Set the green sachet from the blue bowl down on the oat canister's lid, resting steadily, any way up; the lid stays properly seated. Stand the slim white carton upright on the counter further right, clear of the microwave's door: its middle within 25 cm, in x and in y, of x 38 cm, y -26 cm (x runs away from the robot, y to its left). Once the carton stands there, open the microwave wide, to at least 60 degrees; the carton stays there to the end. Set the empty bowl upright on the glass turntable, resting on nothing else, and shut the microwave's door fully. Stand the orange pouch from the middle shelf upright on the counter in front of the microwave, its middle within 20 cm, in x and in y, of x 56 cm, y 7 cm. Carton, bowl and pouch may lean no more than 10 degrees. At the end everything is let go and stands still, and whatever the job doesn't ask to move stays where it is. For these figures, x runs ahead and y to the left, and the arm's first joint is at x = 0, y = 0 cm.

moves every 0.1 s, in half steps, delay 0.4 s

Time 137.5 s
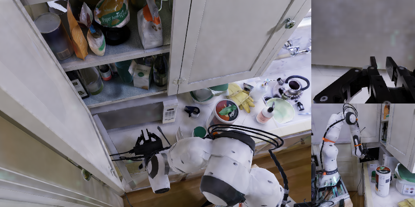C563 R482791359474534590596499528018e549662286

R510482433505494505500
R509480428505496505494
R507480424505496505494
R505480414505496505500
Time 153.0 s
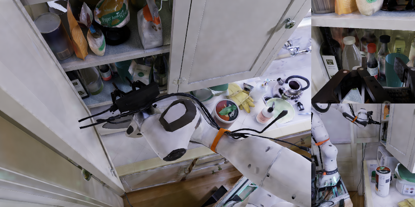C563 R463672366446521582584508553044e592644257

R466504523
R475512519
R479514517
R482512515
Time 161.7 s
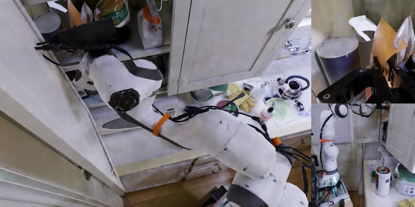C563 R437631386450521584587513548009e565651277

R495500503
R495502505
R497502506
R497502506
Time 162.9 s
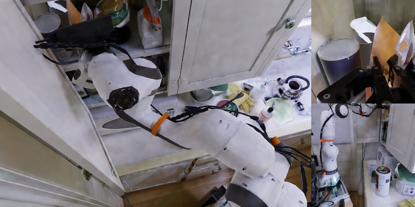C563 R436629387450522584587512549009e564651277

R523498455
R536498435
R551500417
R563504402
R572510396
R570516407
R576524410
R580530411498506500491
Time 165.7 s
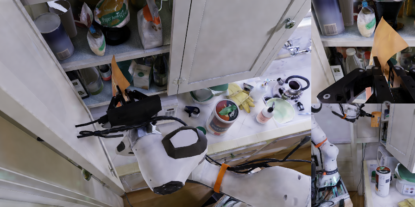C563 R469656347459522589591511539009e604646246

R538596491
R536580489
R534584489502502502492e510506475
R532586489e506504477
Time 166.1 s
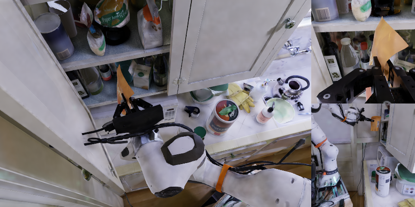C563 R472668347461522589592510538008e604646245

R532596489
R530580490
R529586494
R529588494
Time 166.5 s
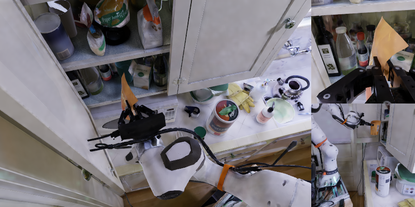C563 R474680346462522590592510537008e604646244

R529598496
R525584496
R525586496
R525588496
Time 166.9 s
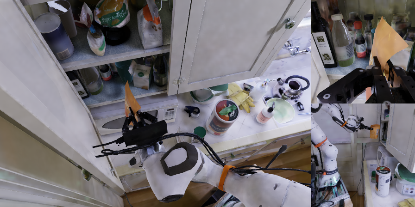C563 R476691345462522590592510537008e602646243

R527598494503502505492
R525582494
R523586493
R523586493
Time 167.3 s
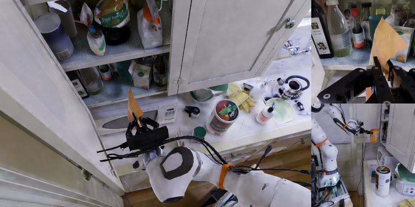C563 R477704345462522590593510537008e600645245

R523596493
R521582495
R521584493504500503492
R521586493
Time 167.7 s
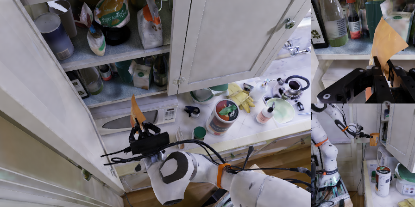C563 R479716345463522590593510535008e596645247

R522596491
R520580491
R520584491
R518586490
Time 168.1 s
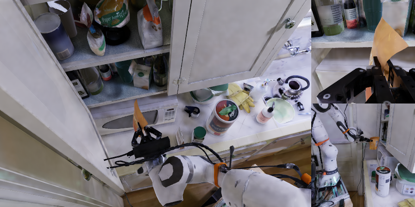C563 R481728345465522591593510534008e591644251

R520594491503498505492
R518580490
R516584488
R516586488503496505492
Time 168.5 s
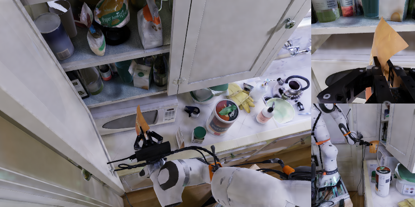C563 R482740345466522591594509533008e584644256

R516594488503494505492
R514578488503494505492
R512582486501494504492
R510584485503494505492
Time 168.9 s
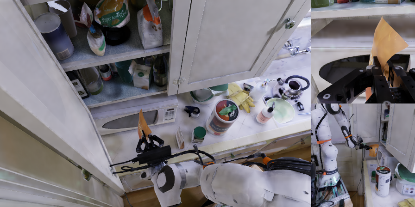C563 R484752345467522592594509532008e576646262

R506572487503494505492
R504580488503494505492
R498586490501492506492
R495592491501492506492
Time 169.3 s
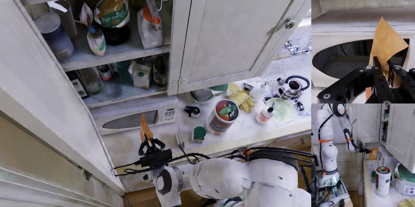C563 R486765345468522592595508531008e567649269

R495590493501492506492
R495572493501494506492
R495560495501494506492
R495546495501494506492
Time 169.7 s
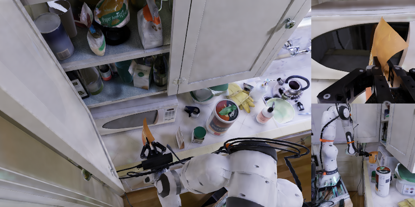C563 R488776345468522592595508531008e558653276

R495530495503492505492
R497526495503492505492
R499522496503492505492
R499520496503492507492
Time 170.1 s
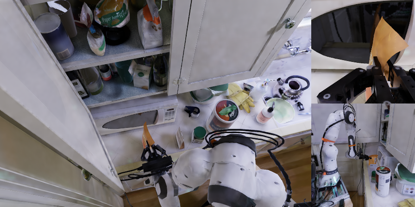C563 R487787344468522592595508531008e550660282

R501516496503492507492
R501514494501492506492
R501514494501492506492
R501512494503492507492
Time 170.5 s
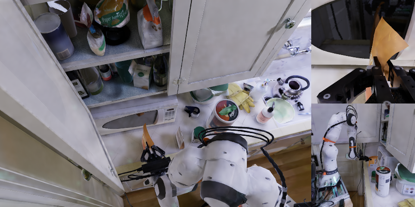C563 R487792345468522592595508531008e546664285

R501512494503492505492
R501508494503492505492
R499504494503492505492
R501504494501492504492
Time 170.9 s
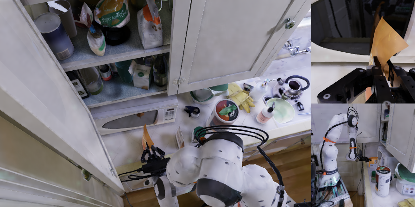C563 R487795345468522592595508530008e544666287

R501504494499492506492
R503504494499492504534
R503504492499492504534
R503504492499492504533
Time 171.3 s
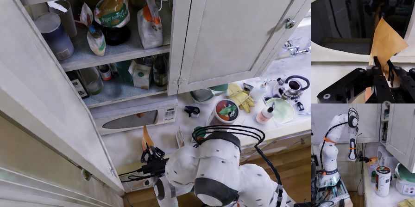C563 R487796345469521593595508530008e543667287

R507502491500494502524
R507498493500496502515
R507496495500498500505
R504492499
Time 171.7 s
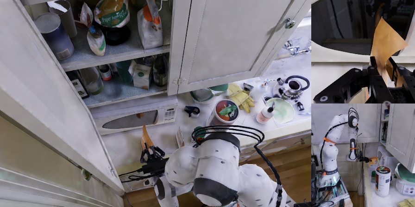C563 R486796345467520592594509532023e542668287

R502490500
R500490502
R500490502
R502492500
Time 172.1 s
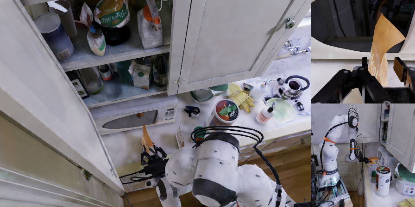C563 R487797344464521591593510534043e542668287

R502494500
hold
hold
hold
hold
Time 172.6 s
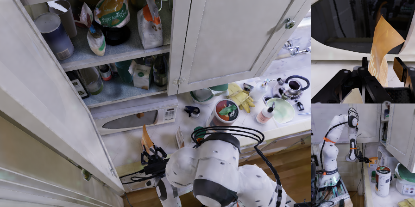C563 R487796344464520591593510534042e542668286

hold
R508500477500502500510
R517500454500502500510
R526494431500502500520
R533490416500502500512
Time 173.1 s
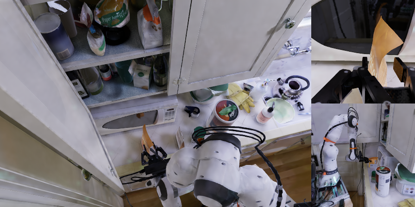C563 R487796344464520591593510534042e542667286

R533464416500502502523
R534440422500504502513
R529422440501504504520
R525410451501504504512
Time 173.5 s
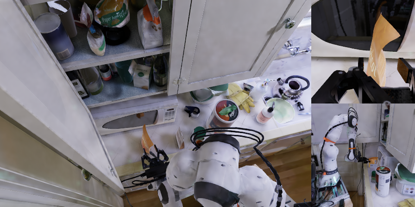C563 R489797339464521591593509535058e542666284

R519430470500504502508
R515458482
R509480491
R507496493496504497500
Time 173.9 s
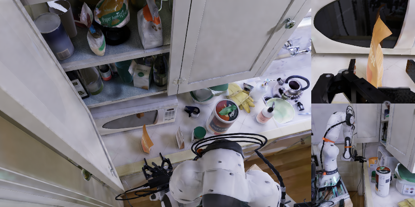C563 R492791328463520591593510535079e545662278

R505504493497504495500
R503508492497504495500
R501506494
R499502496
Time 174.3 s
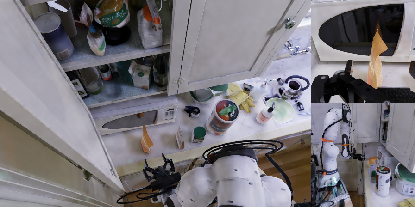C563 R494783326463518591593511536084e551656273

R496500499
R496500501
R495500503
R495500503
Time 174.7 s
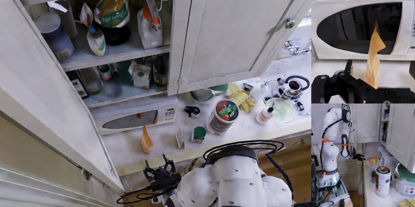C563 R495784325464520591593510535084e552656272

R498502502
hold
hold
hold
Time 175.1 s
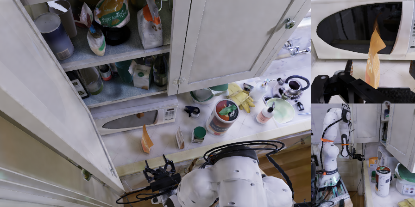C563 R494784324464520591593510534084e552656272

hold
hold
hold
hold
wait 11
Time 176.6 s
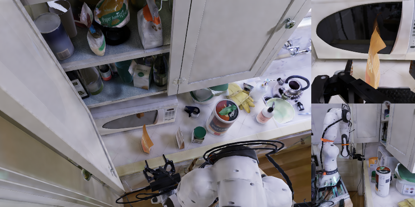C563 R494784325465520591594510534084e552656272

hold
hold
hold
hold
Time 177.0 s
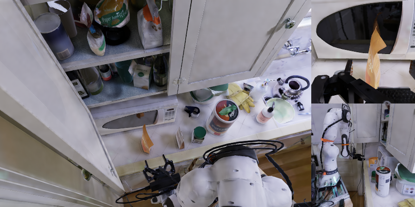C563 R494784325465520591594510534084e552656272

done
